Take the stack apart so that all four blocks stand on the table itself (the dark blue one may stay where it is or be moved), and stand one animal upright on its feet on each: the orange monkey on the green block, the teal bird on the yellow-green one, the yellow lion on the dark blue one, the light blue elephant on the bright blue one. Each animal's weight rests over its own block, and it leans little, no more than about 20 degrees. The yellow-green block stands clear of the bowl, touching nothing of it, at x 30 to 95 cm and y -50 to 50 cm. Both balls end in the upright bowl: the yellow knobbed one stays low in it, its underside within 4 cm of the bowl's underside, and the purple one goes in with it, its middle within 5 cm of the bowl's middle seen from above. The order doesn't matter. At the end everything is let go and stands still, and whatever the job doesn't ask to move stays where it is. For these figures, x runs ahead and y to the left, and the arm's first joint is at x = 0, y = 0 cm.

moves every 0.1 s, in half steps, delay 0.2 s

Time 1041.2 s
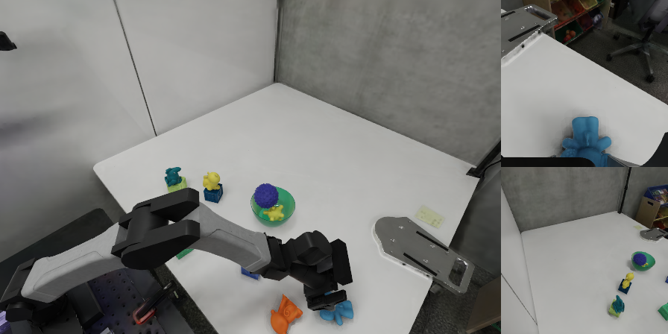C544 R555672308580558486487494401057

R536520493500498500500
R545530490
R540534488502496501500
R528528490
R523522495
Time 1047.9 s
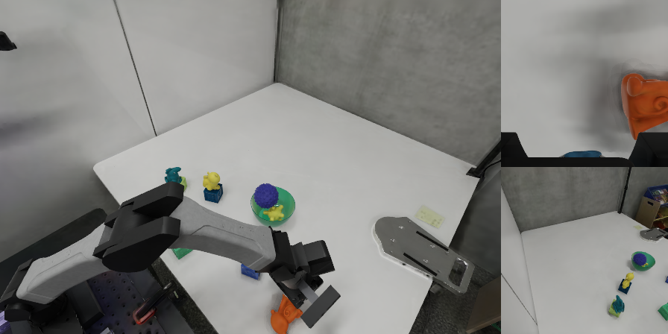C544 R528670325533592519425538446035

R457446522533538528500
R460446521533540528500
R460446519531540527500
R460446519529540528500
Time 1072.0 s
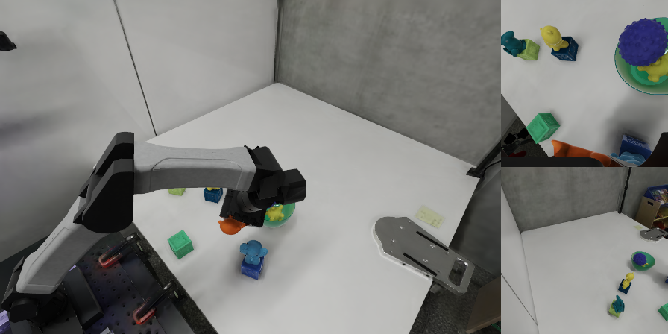C544 R490640344473582550593535493052

R444540499458478501500
R436546496452474499500
R441546502453470495500
R441550493451470495500
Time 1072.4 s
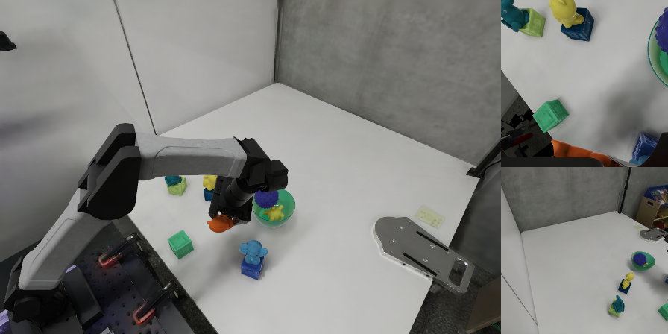C544 R481645347466589532593536499052

R446548486450470492500
R451550482451470490500
R454550481451468488500
R457546478452466486500
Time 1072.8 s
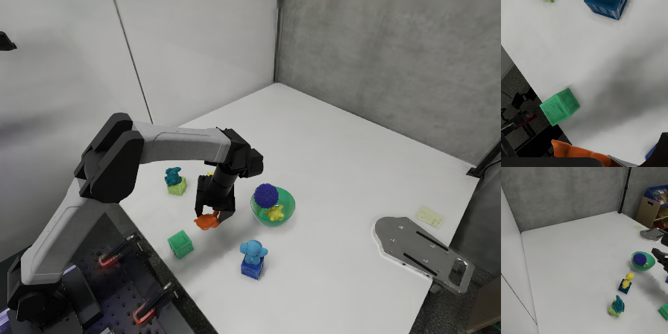C544 R471650350465593507593535510052

R459540476452466485500
R464534476456466481500
R466530476456466479500
R470524476456464479500
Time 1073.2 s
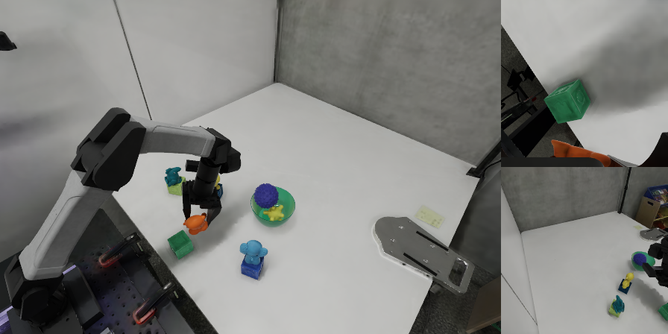C544 R462656350470594482592533522052

R471522478459464478500
R477518480461462477500
R479514481462462475500
R483510482462462473500
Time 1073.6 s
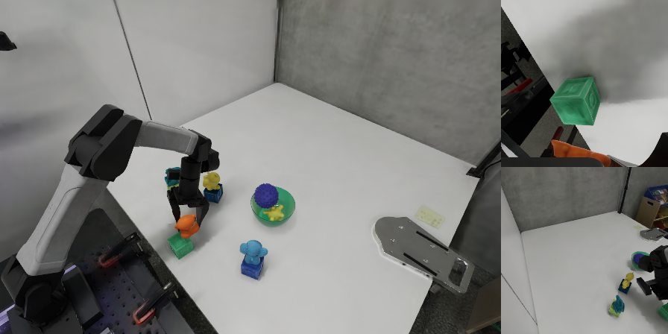C544 R455660349484590460588531536052

R484506484465460472500
R485506487467462472500
R489504488471462474500
R497516491478472476500
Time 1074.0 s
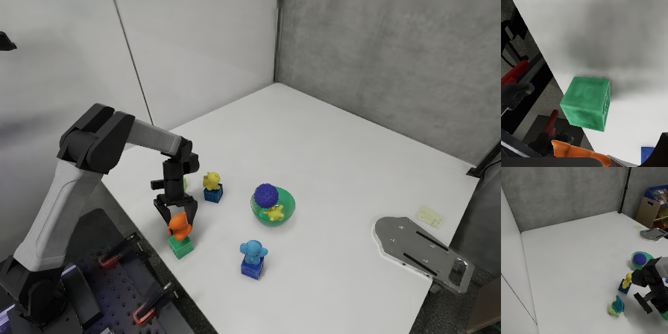C544 R450661349503583445582530549052

R502520488483480482500
R504524489486488485500
R504518487489492488500
R503518490493494489500
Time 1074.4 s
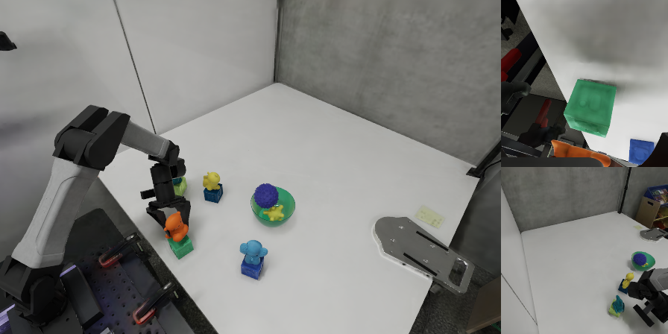C544 R448664349518577439576528558052

R503516490494496492500
R501518490494498494500
R499520489494498494500
R501518492496498494500
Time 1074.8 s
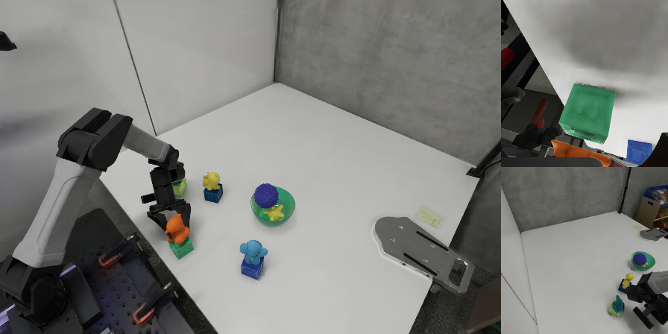C544 R449666349521576438575528560052

R502512494496498492500
R502506494496498494500
R502504494497498495500
R501504496498498493500
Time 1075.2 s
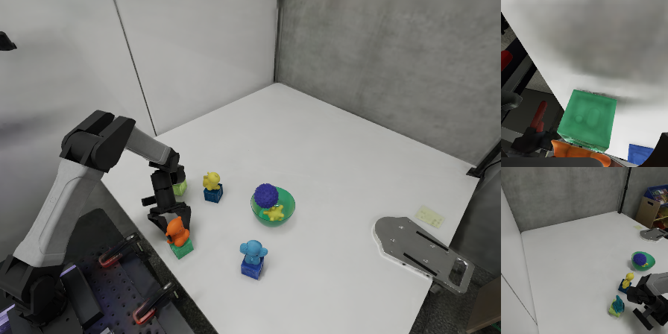C544 R449669348521575438575528559052

R501502496498498493500
R502502494496498494500
R500502494497498495500
R500502494
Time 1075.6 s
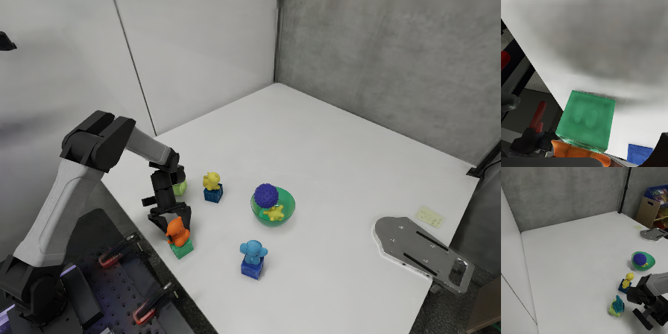C544 R449669348522575438576527559052

R499500496
hold
hold
hold
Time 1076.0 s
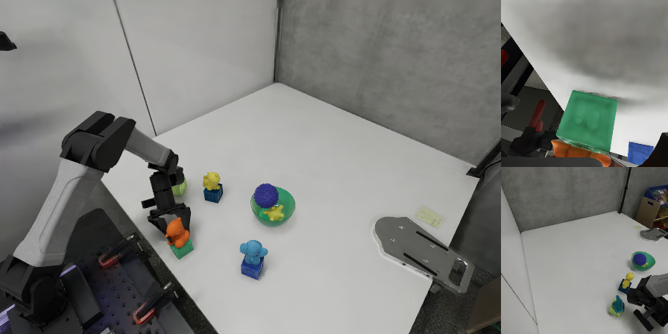C544 R449669348523574437576527560052

R498500499499500502521
R500500500500500500521
R500500500500500500513
hold
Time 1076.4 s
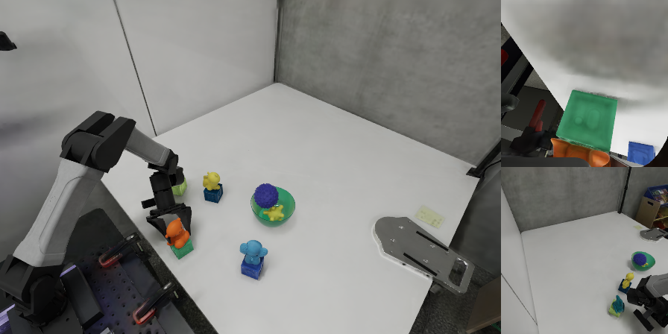C544 R449669348524574437576527560068

hold
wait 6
R491478522509494499500
R482454543516490495500
R473446556521484494500
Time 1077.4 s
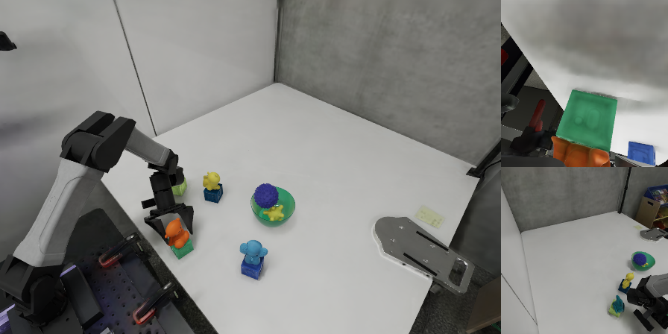C544 R449669348524574437575527560074

R473442565523484495500
R473444558520486496500
R473448550518488497500
R469448544515490499500
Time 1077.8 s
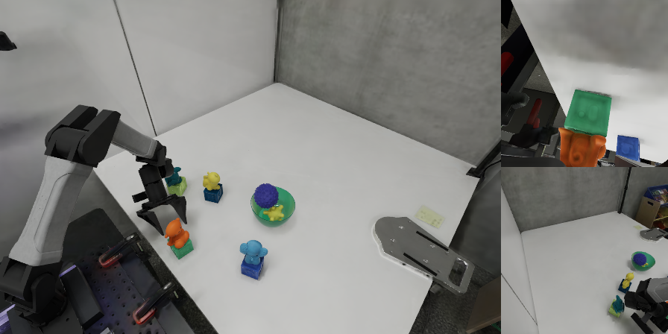C544 R444664354531577443570522568074

R463442543513492500500
R460438533508496501500
R458434526508498501500
R471446524511502499500
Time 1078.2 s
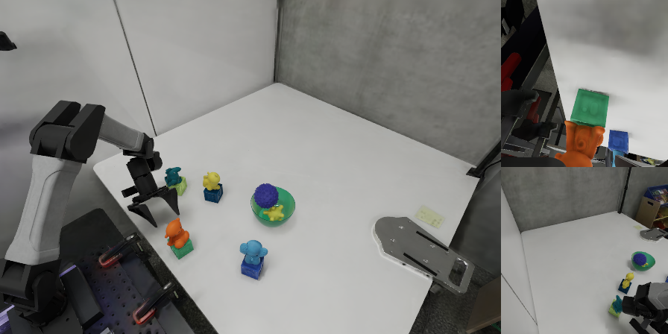C544 R437659358536576446564522574074

R486460525515504501500
R496472524515506501500
R500474519515506501500
R500474519514504502500
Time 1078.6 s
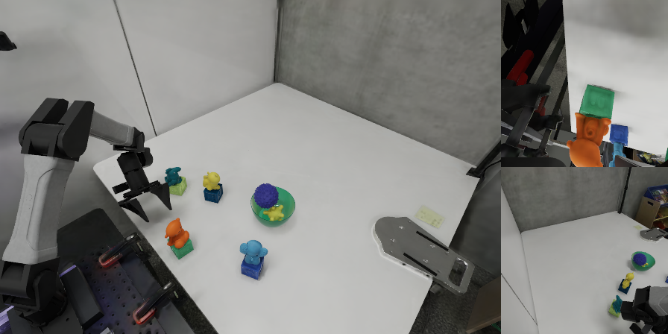C544 R434655359537575445563523574074

R500476519512504502500
R501478517512504502500
R501486511508502501500
R499494502
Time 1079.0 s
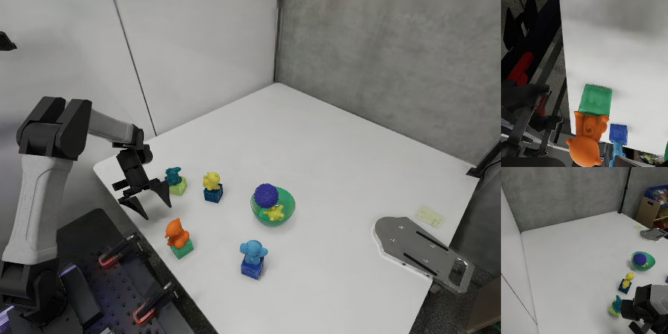C544 R433654361536577448564520574074

hold
hold
hold
hold
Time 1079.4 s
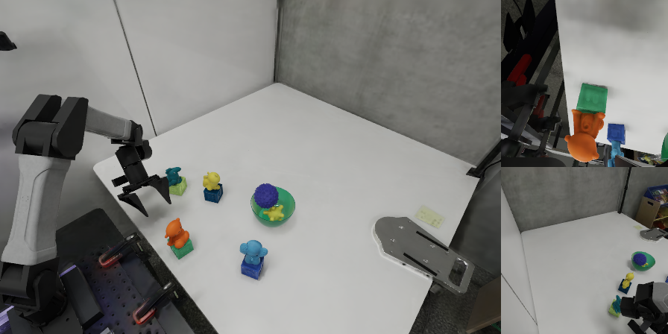C544 R433652362536579450564518574074

hold
hold
hold
hold
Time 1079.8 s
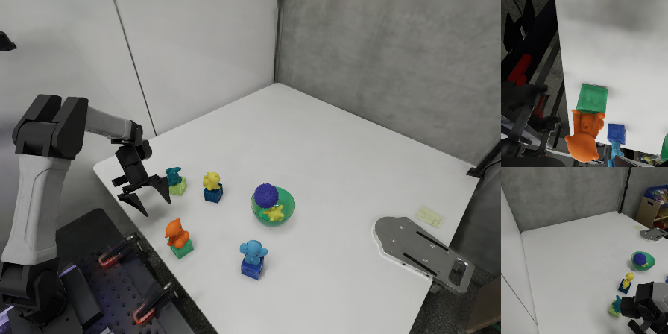C544 R433652362536579450564518574074

hold
hold
hold
hold
